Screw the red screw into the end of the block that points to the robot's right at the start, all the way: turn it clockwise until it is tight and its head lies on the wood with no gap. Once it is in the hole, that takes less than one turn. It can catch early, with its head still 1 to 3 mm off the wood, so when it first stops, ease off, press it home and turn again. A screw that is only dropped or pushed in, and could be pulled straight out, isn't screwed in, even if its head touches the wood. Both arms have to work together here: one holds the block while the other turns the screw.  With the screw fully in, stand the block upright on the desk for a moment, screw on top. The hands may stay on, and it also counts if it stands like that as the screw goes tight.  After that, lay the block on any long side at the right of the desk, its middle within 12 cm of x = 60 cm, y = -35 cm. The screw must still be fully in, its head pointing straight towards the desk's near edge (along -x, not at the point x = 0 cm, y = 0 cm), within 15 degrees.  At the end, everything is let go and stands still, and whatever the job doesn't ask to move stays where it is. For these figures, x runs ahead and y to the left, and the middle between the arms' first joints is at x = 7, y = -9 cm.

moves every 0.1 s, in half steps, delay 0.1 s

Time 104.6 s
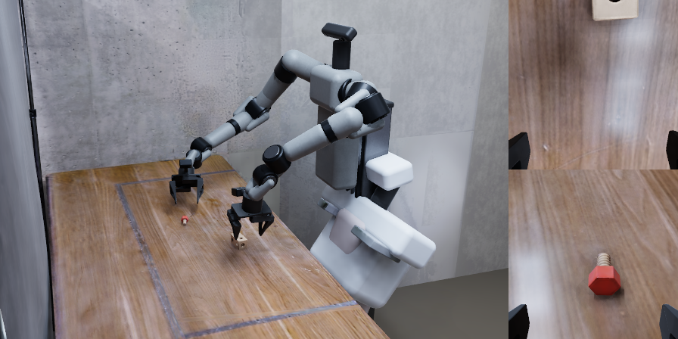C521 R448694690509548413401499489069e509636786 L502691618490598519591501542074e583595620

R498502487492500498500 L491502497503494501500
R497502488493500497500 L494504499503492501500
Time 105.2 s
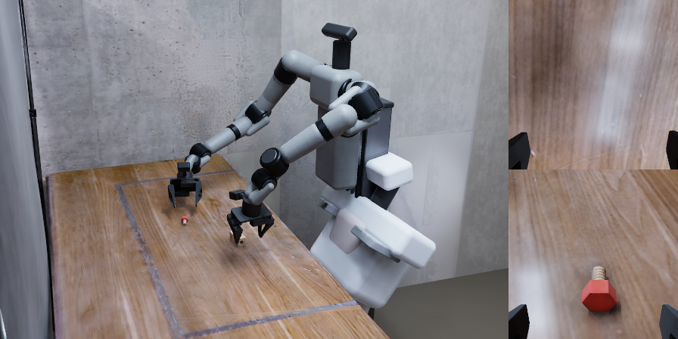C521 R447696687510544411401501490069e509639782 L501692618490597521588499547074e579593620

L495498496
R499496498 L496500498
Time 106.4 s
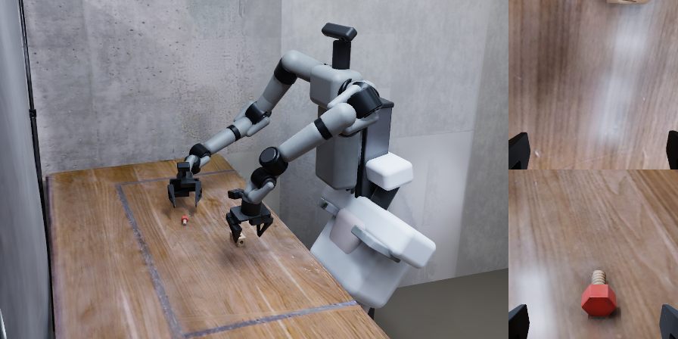C521 R447695687510543410401501489069e509639781 L500691622490597521588499548074e578591621

L478478558498506501500
L486486548500504500500
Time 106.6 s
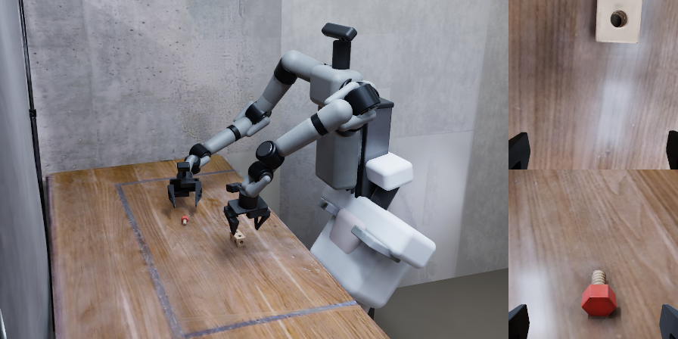C521 R447695687510543410401501489069e509639781 L498688628489597521589500546074e576590621

L494492531e481480508
L496502522498504501500e479482509
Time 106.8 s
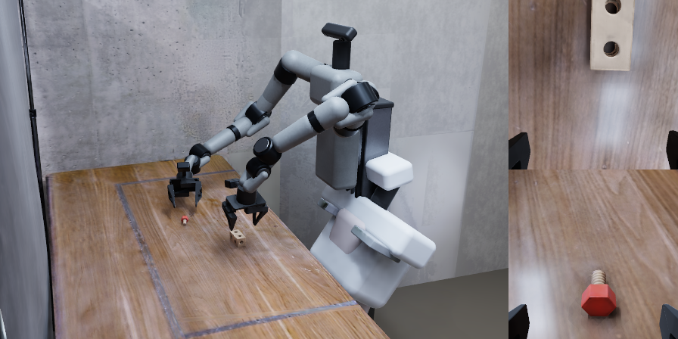C521 R447695687510543410401501489069e509639781 L497688632489597521589500546074e575588622

L496510522
L496514527500504500500
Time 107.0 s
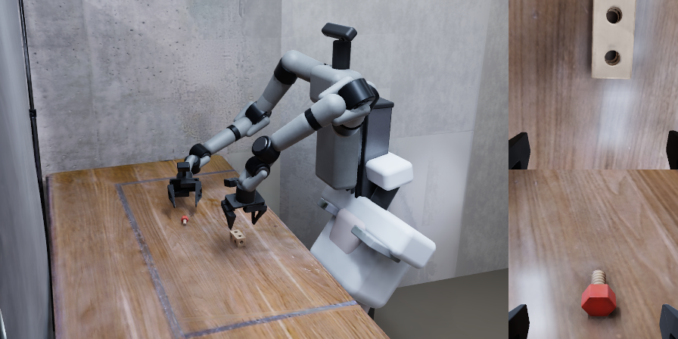C521 R447695687510543410401501489069e509639781 L496688633489597520589501545074e573587623

L498512523502504499500
L499510517
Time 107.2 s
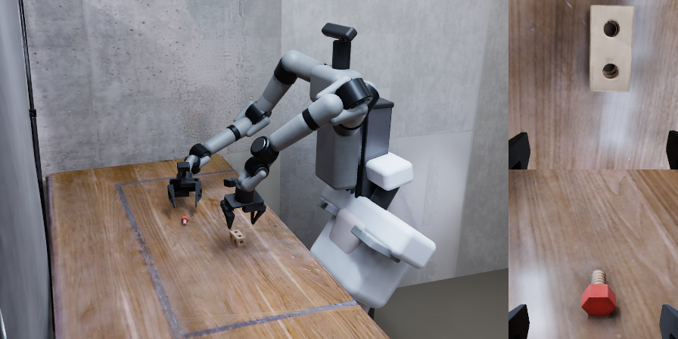C521 R447695687510543410401501489069e509639781 L496689635489597521590500544074e572587623

L498508516e479490509
L497506514500502500500e476486511
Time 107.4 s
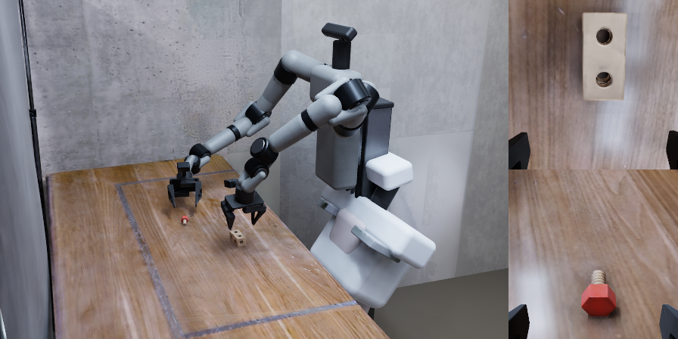C521 R447695687510543410401501489069e509639781 L495690637489597522590500543074e570587624

L499506510
L495502511498504501500
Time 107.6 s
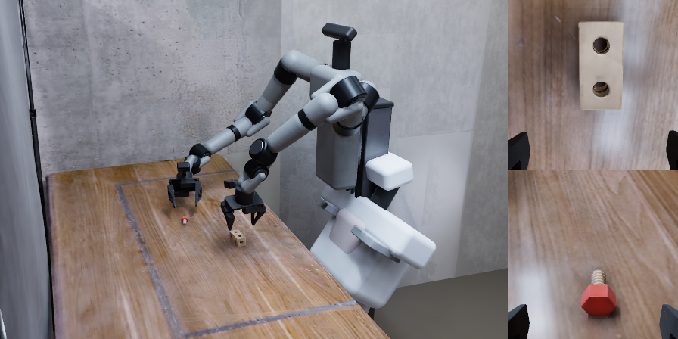C521 R447695687510543410401501489069e509639781 L496691638490597521590500543074e568586624

L498504511
L497502509
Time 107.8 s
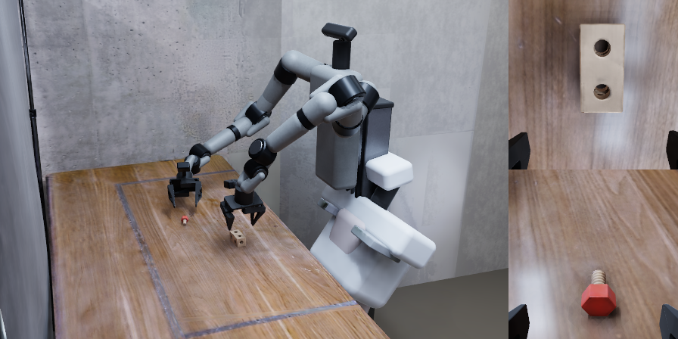C521 R447695687510543410401501489069e509639781 L495691638490597521590501543074e568586625

L499502506e491494504
L501502504e492494506
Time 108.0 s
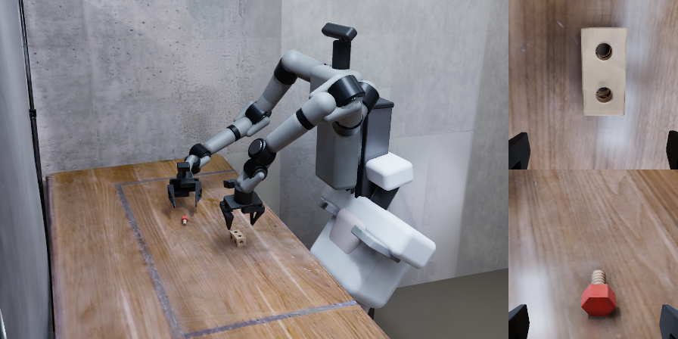C521 R447695687510543410401501489069e509639781 L495692639489597521591501542074e567585625

hold
hold
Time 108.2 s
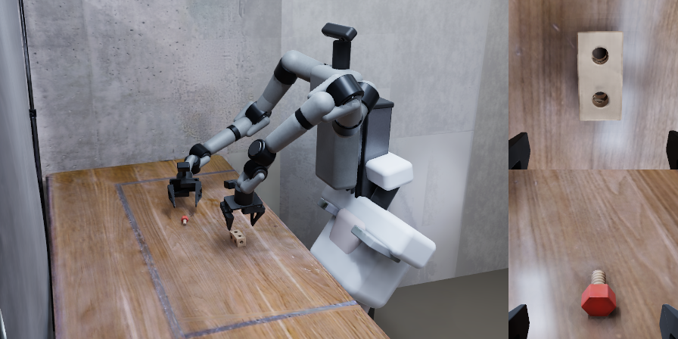C521 R447695687510543410401501489069e509639781 L495692639490597521591500542074e566585625

hold
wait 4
R500512493501500502487 L498518508500500500482
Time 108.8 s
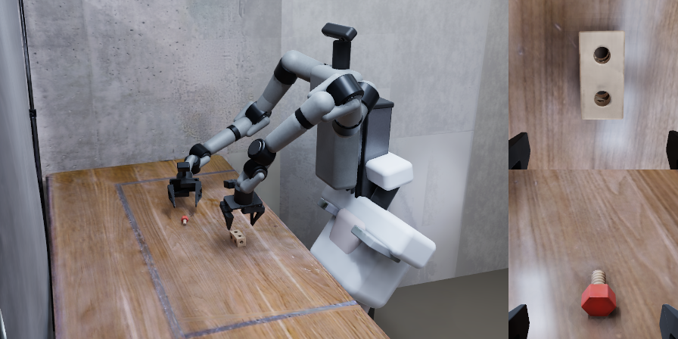C521 R447695687510543410401501489069e509639781 L495692639490597521591501542074e566585625

R499522488501500502487 L499532513499500498482
R500522486498502501493 L503540515501500497492
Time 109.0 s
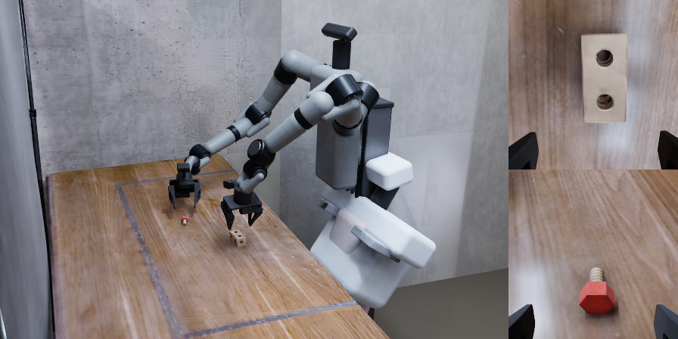C521 R447698686510544411401500489055e509640780 L494694640490597521591501541055e565586626

R501512490 L503526508
R501510490 L501520504e483504507
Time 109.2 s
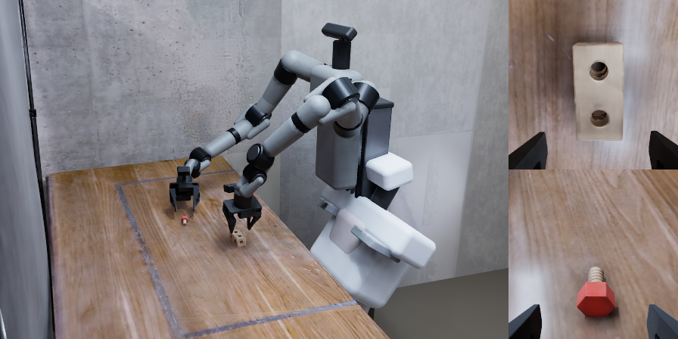C521 R447699685510543410401500489055e509641778 L495697641491597521591500541056e563587626

R499510491 L497518502e481502508
R499508491 L503522501
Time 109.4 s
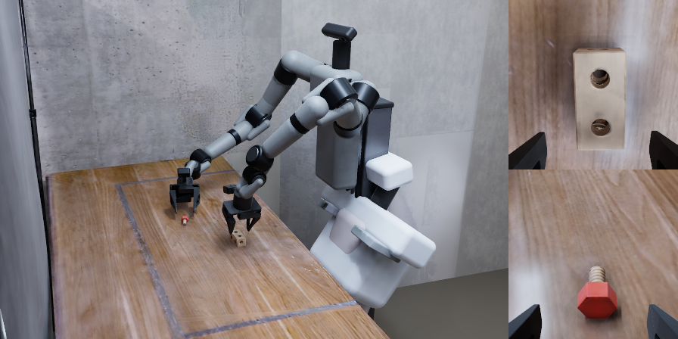C521 R447700685509543410401500490055e509642777 L494698642490597521591501541056e562588627

R499508491 L504520499
R498508494 L504520502
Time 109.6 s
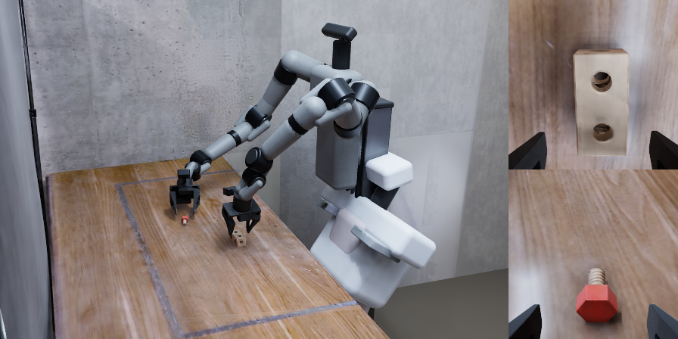C521 R447701684509543410401500490055e509642776 L494700642490597521591501541056e561588627

R500506493 L501516502
R500506493 L501516502
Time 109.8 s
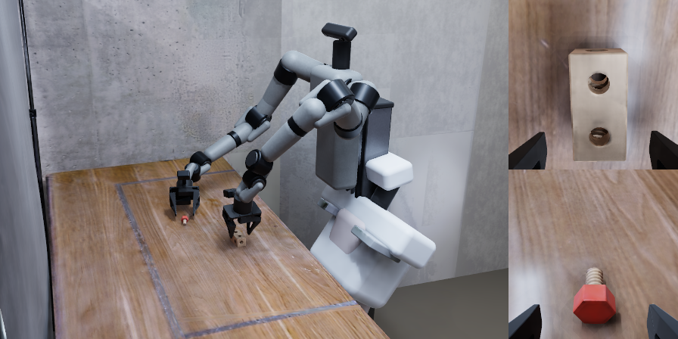C521 R447702683509543410401500490055e509642775 L495701641490597520591500542056e561589627

R501506494 L499514503
R502504496 L499510503
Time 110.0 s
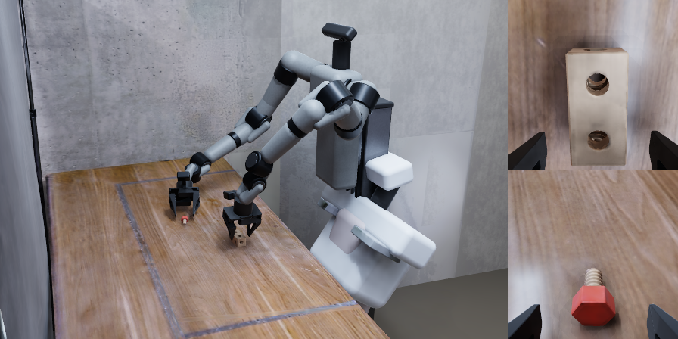C521 R447702683509543410401500490055e509643774 L495702641491597520591500542056e560590627

L499506503
hold
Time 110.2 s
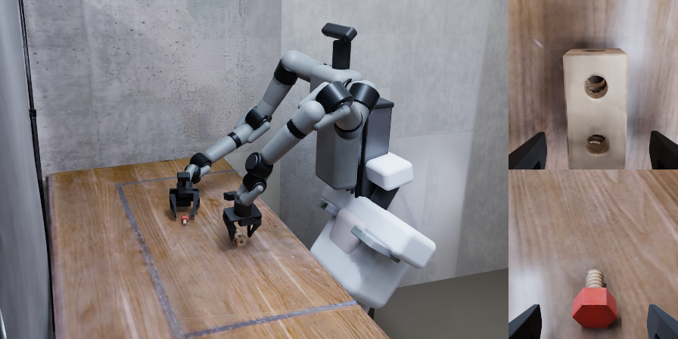C521 R447703682509543410401500490055e509643774 L495703641491597521591500542056e560591627

Le493498504
Le493496504
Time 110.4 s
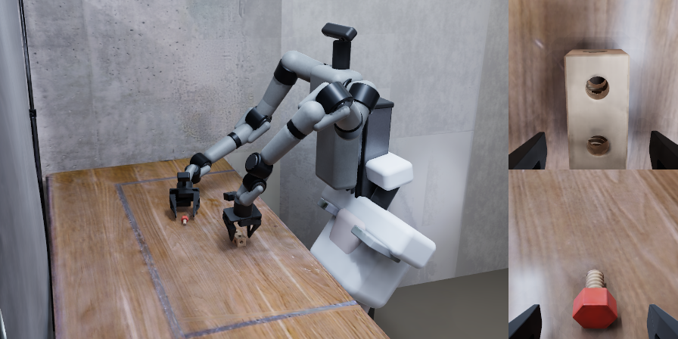C521 R447703682509543410401500490055e509643774 L494703642490597521591500542056e560591627

hold
L502500496
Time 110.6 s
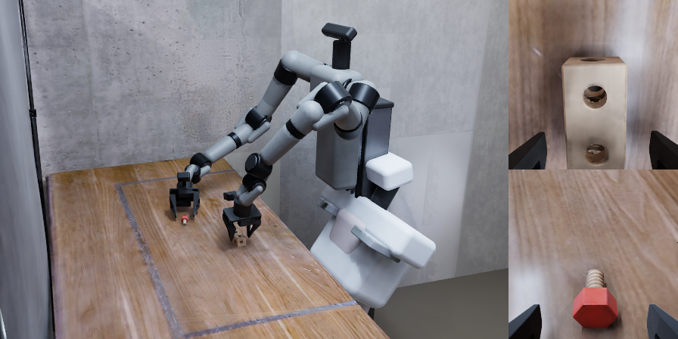C521 R447703682509543410401500490055e509643774 L495703642491597521591500541056e559591628

hold
hold
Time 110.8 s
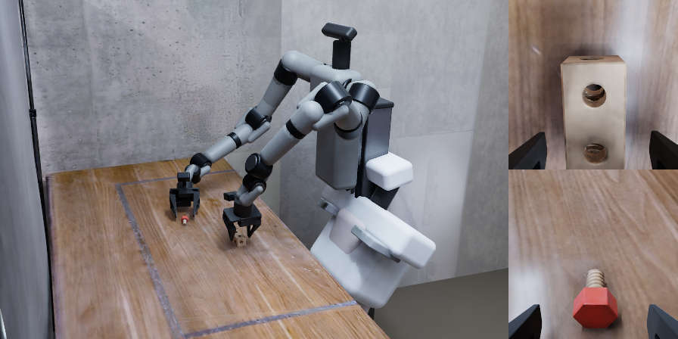C521 R447703682509543410401500490055e509643774 L495703642491597521591500542056e559590628

hold
hold
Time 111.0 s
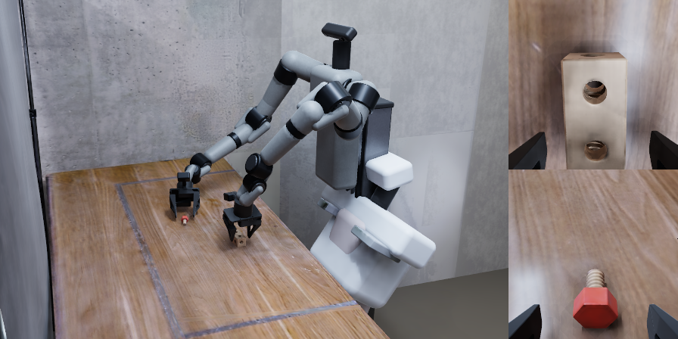C521 R447703682509543410401500490055e509643774 L495703642490597521591500542056e559590628

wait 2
R498504497502500499488 L498506501
R498506494502500499488 L498510501
R499504491500500500494 L498514501
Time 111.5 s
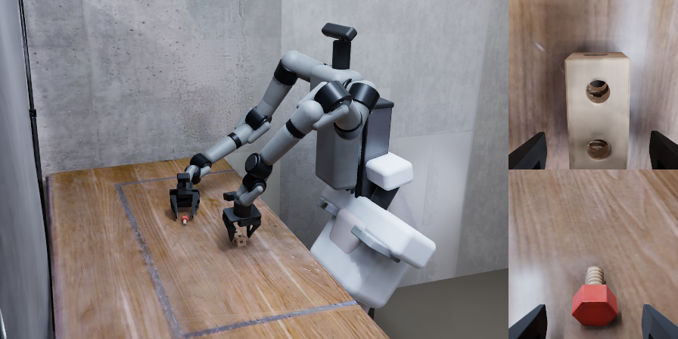C521 R447704682509544410400500490043e509643773 L494703641490597520591501542056e559591628

R499502491 L501516504502498499500
R500504493 L501516504
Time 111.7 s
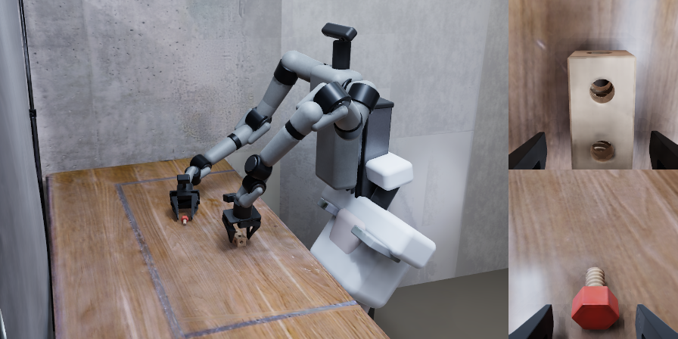C521 R447705681509543410400500490043e509643772 L494705641490597521590500543056e558591628

R500504493500502500500 L499514506
R499500496499502498460 L497508507500500500460
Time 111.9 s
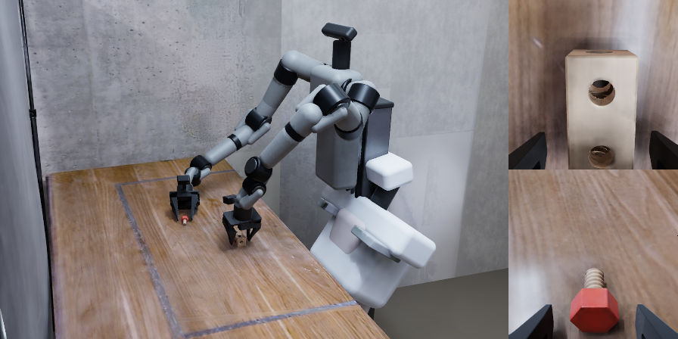C521 R447705681509543410400500490043e509643771 L494706641490597521590500543056e558592628

R499500498500500500460 L499504506500500500460
R497500499500500500472 L498500504500500500460
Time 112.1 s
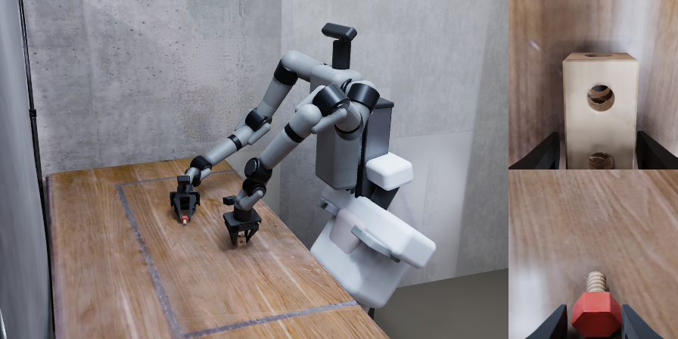C521 R447705680509543410400500490023e509643771 L494707642490597521590500543030e558593628

R497500499500502500477 L498502504500502500471
R498500501502500499477 L498502504500502500471
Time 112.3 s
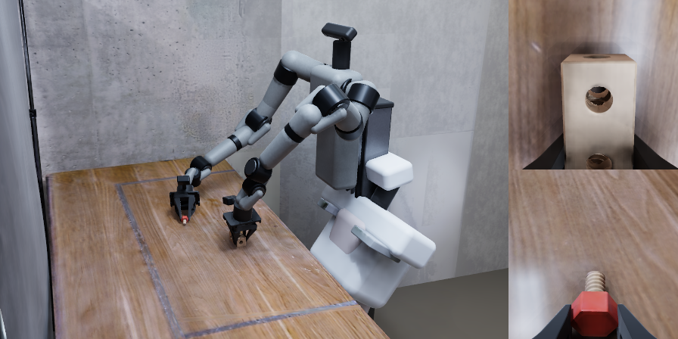C521 R447705680509543410400500491023e509644771 L494707642490597521590500543030e558593628

R500500500502500499477 L499502503500500500471
hold
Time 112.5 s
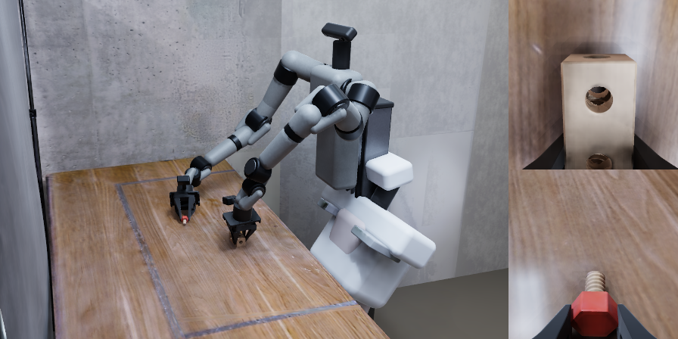C521 R447705680509543410400500491023e509644771 L494707642490597521590500543030e558593628

hold
hold
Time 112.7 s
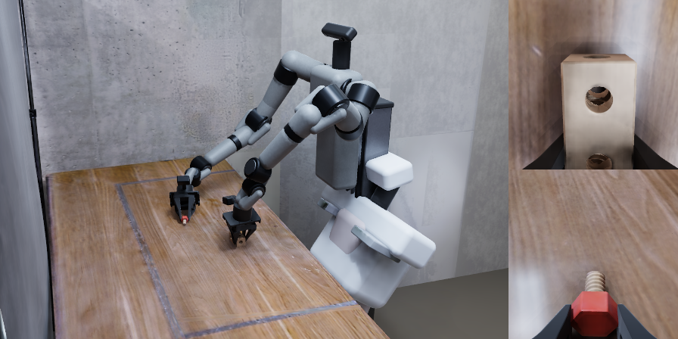C521 R447705680509543410400501491023e509644771 L494707642490597521590500543030e558593628

hold
hold
R503484501 L499486503507502503490
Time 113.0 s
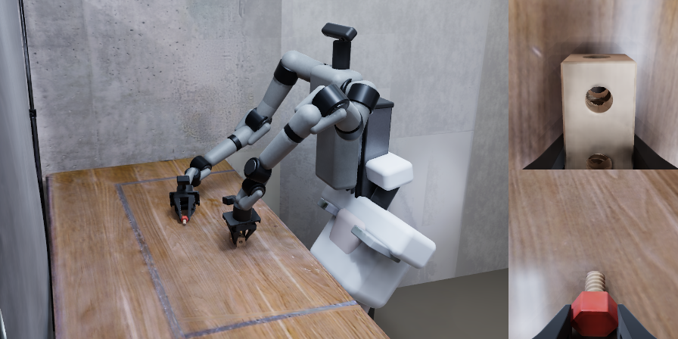C521 R447705680509543410400501491023e509643771 L494707642490597521590500543030e558593628

R504468502 L497472507514502507490
R504450507506494516490 L497466517522502512490
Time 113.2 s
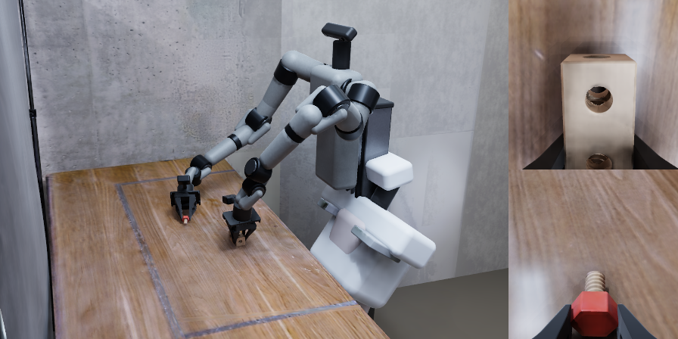C521 R449703680510543410401502490023e509642774 L494705644488596526590500543030e560593627

R506442513513488530490 L493466519526502514490
R517438518516486535490 L493474529526502514490
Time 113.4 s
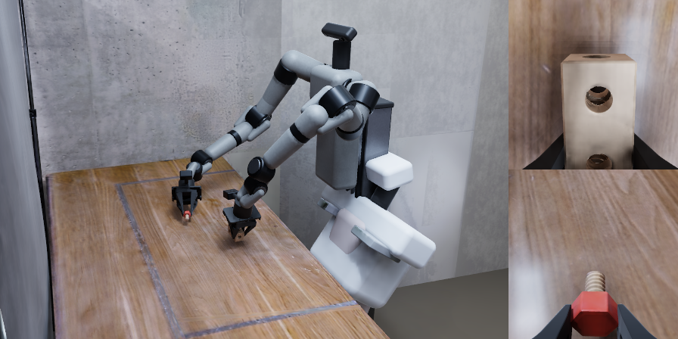C521 R451697680510547413401493485023e508639779 L492701646483592535591501542030e564593625

R524440525517486532490 L492480532525502512490e508498497
R517462522512490521490 L498490526517502508490e491490504
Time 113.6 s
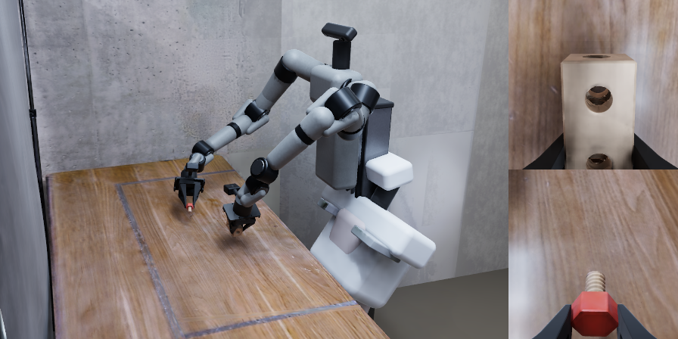C521 R454691681509553416404484479023e508635784 L491699649478588543591502541030e565594624

R498486516503482534490 L494492528518502509490
R496502508498470552490 L483482543524502515490
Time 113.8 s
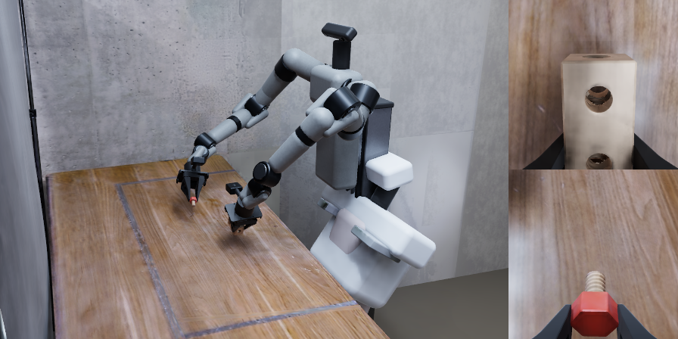C521 R454688683508556417407473473023e507633787 L492699652477585548591502540030e565594624

R499502503494458567490 L482488553527500516490e496518501
R497500499492452575490 L485494553529500514490e484520506
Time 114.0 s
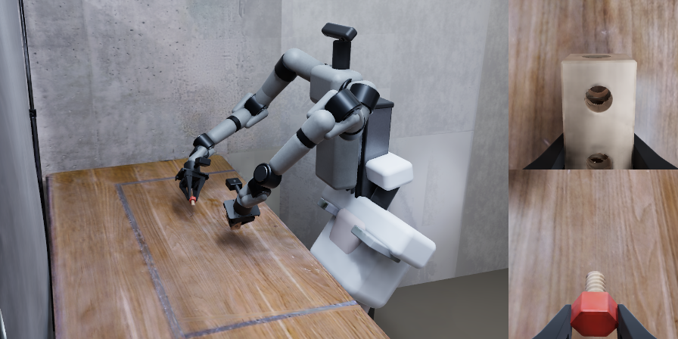C521 R455690684508557418422453459023e507633786 L489697658472578556591504541030e565596624

R497494495490448579490 L482496553527502516490
R496490493488448580490 L484498552526502514490
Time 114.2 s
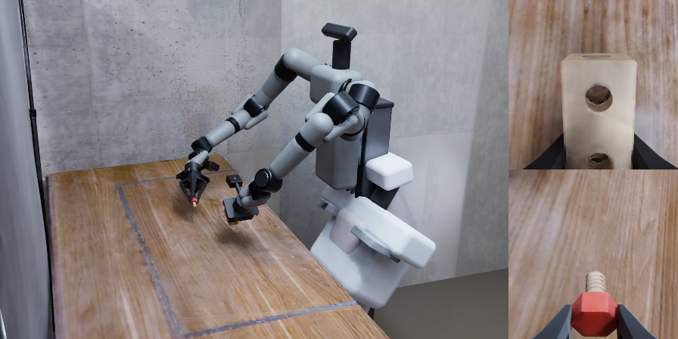C521 R455691684508557418448433448023e506634783 L488696663468570564591505540030e564599625

R517472501498464554490 L486498550525502512490e465516516
R542454508507480529490 L487496542521502510490e447500525
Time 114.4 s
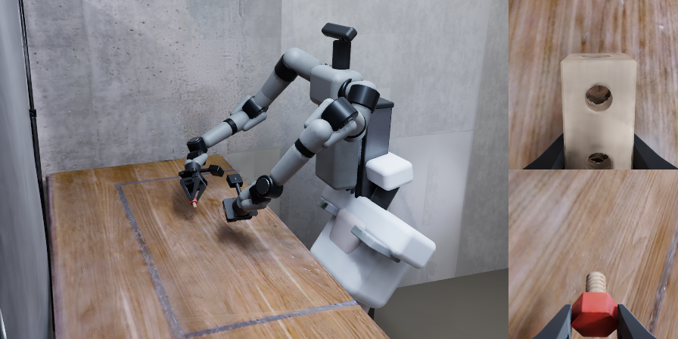C521 R456689684507557418471423443023e506633784 L486696669465561571591505540030e561601626

R545454518509486521490 L490500528514502507490
R542474530513488520490 L488496525509502506490
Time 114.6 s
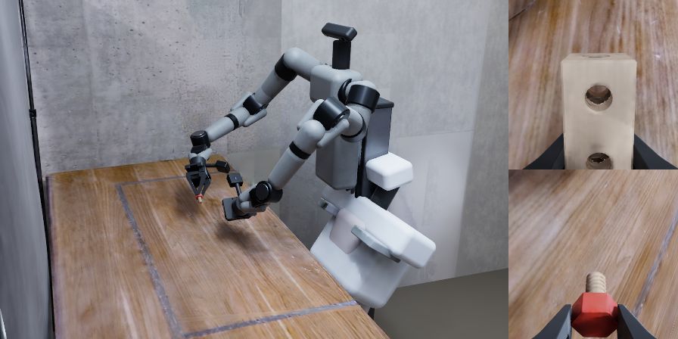C521 R462683684507559420481422441023e507630789 L485696672464556575591505540030e556601628

R548484528515488519490 L491496518506500506490
R552486521514486517490 L491494516506500506490
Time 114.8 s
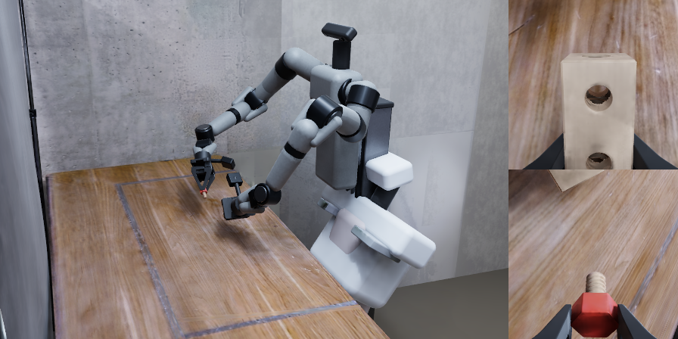C521 R467681686506563423488424436023e507626793 L484695675463553576591506540030e553601630

R528490517508492512490 L494500506
R522500512507492510490 L494498502
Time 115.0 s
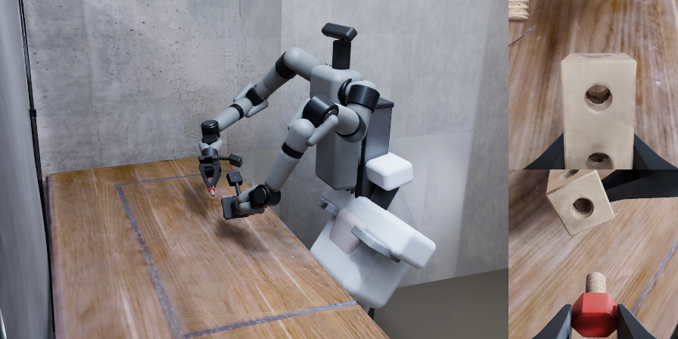C521 R471679687506565425494425434023e508624796 L484695676463552577592506540030e551601632

R525508505508492509490 L497498495
R529506500508492509490 L496496493
